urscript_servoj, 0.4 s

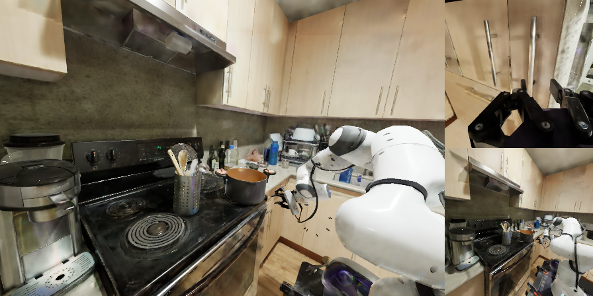R joints -84 56 24 -89 85 150 -53, 654 426 469, 20 83 -52, 3 52 85, 44. Camera -376 149 967, 80 58 -17, 59 -80 6
servoj([-1.4668, 0.9769, 0.4215, -1.5595, 1.4766, 2.6239, -0.9315])
rq_move(128)

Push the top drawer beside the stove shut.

servoj([-1.4921, 0.9375, 0.4220, -1.6216, 1.4955, 2.6000, -0.9689])
